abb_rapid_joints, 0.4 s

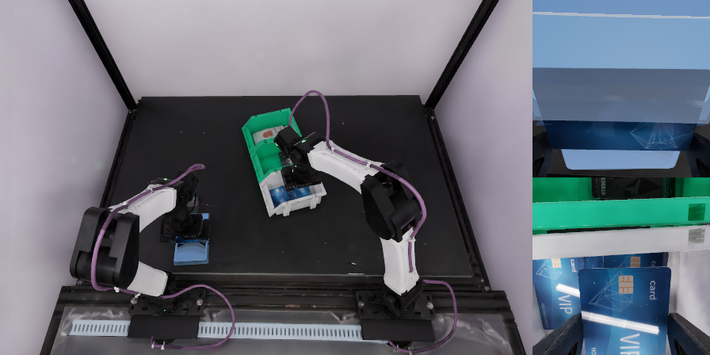R joints 38 116 90 -54 5 22, 343 -60 74, 18 1 -98, 27 -96 4, 53. L joints -10 84 40 -54 1 -14, 174 266 31, -14 -1 -99, 6 -100 0, 85. Camera -170 11 970, 51 3 -86, 2 -100 -2
T_ROB_R: MoveAbsJ [37.9,116.4,89.6,-54.0,5.5,21.7], vmax, fine, tool0;
T_ROB_R: g_MoveTo 52.7;
T_ROB_L: MoveAbsJ [-10.0,83.8,39.9,-53.6,1.3,-14.1], vmax, fine, tool0;
T_ROB_L: g_MoveTo 84.6;

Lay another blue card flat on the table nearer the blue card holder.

T_ROB_R: MoveAbsJ [38.0,116.2,90.2,-54.5,5.4,21.5], vmax, fine, tool0;
T_ROB_R: g_MoveTo 51.5;
T_ROB_L: g_MoveTo 81.1;
